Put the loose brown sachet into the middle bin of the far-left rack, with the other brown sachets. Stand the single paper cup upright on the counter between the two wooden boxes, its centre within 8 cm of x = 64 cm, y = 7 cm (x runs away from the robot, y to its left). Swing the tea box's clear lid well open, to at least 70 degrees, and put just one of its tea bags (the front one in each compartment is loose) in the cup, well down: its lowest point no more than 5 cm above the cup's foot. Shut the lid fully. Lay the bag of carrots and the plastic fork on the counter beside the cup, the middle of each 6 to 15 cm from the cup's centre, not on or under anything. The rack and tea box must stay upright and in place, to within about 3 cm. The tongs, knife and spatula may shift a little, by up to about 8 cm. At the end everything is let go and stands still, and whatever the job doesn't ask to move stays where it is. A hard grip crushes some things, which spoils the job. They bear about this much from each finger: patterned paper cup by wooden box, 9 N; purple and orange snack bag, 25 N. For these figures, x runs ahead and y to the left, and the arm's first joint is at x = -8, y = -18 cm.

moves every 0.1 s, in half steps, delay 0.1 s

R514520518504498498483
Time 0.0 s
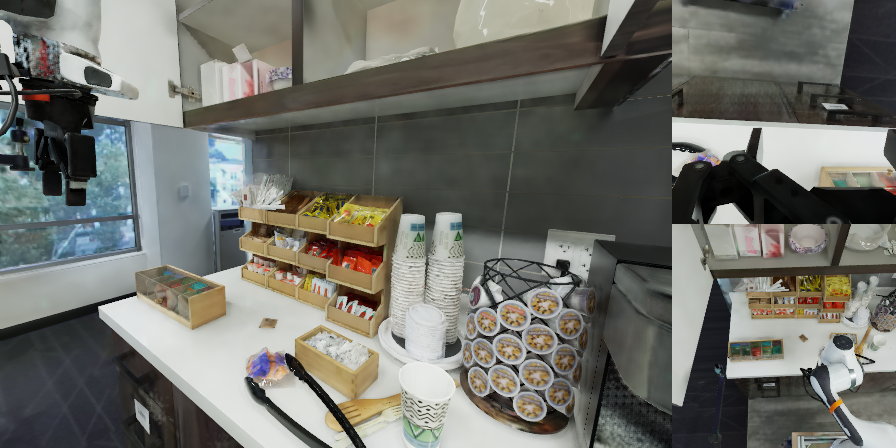C510 R395517358487599501414488550088e369454243

R527538537509494495483
R551572568517488492485
R572598590521484489495
R586616602523482487500
R592622605523482487500
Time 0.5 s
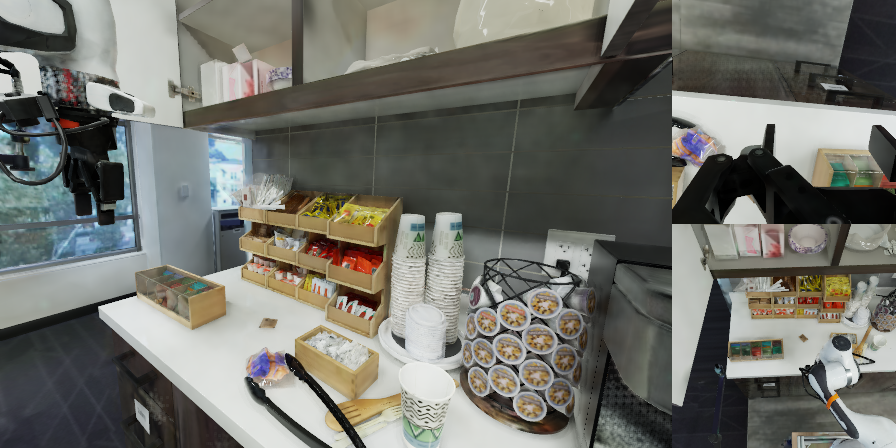C510 R402528370491599511411487543071e372452249

R596622607524482485500
R597620609524480485500
R597618609524480485500
R595618611524480485500
R593618613524480485500
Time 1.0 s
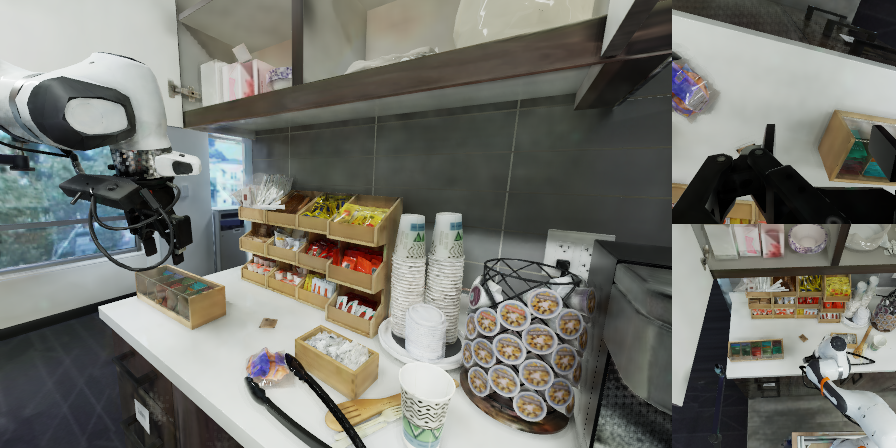C510 R419551390497596527406489531071e382449267

R589618616527480487500
R588618620527480489500
R589616626527482489500
R589616632527482489500
R592618635527482487500
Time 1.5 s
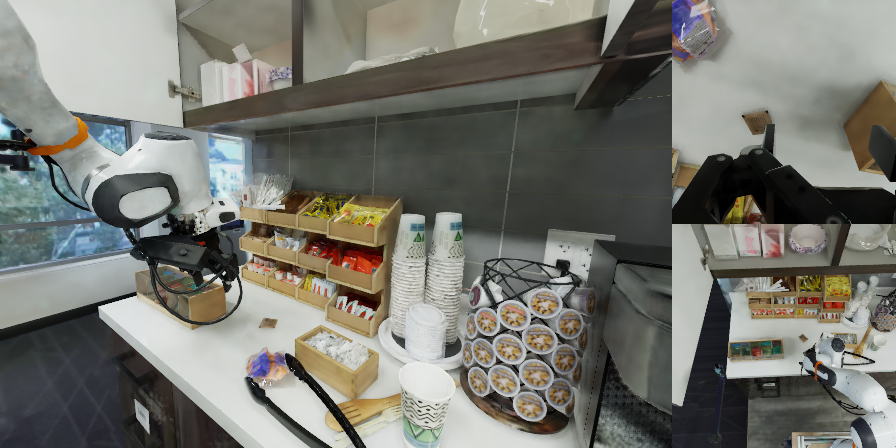C510 R434573408501591542402492518071e395453292

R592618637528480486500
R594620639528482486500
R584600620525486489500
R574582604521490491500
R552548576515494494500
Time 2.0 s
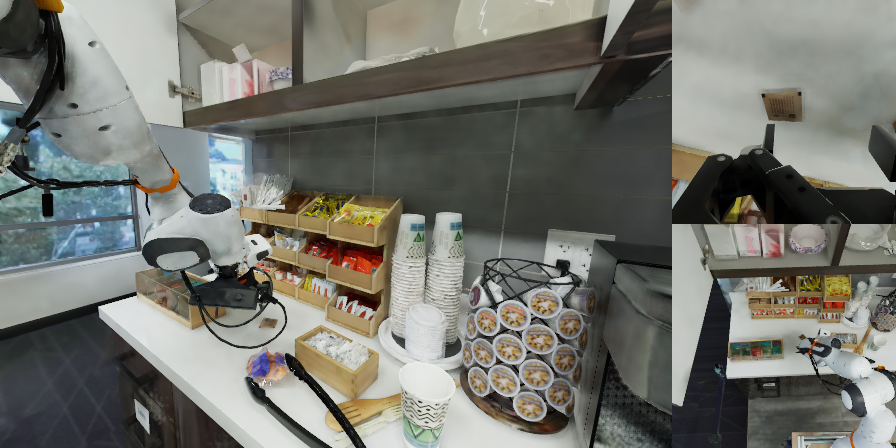C510 R448594426502584554400498506071e412467313

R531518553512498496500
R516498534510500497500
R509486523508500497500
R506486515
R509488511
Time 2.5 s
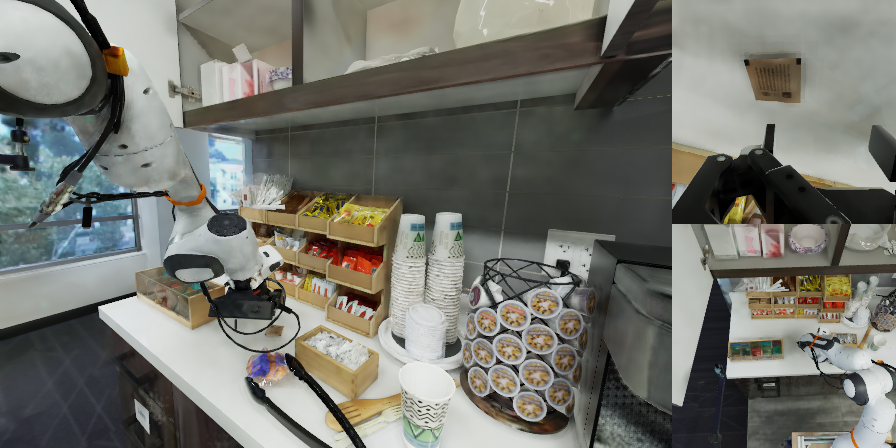C510 R450597432502582558400499504071e421474317

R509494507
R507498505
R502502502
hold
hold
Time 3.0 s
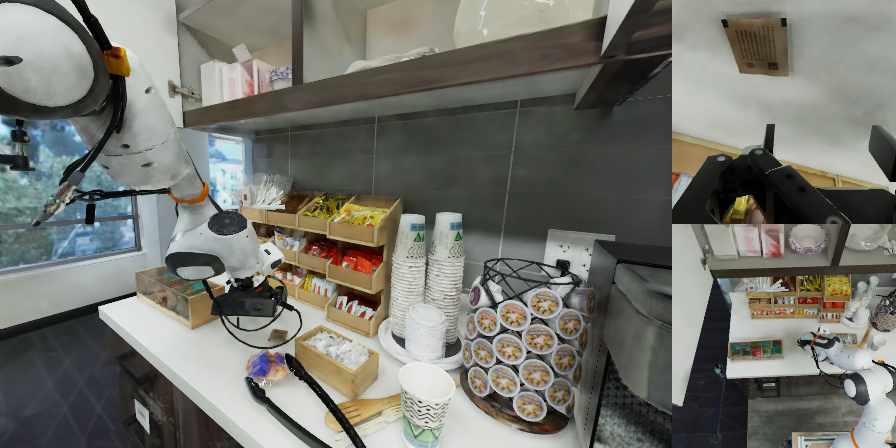C510 R452596433503581559400500505071e421474317

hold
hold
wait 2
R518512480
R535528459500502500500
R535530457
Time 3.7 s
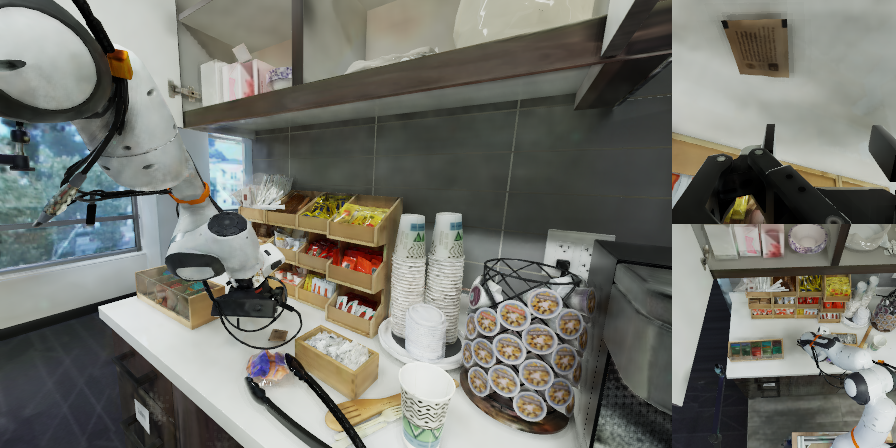C510 R453596432503580559400500505071e424475316

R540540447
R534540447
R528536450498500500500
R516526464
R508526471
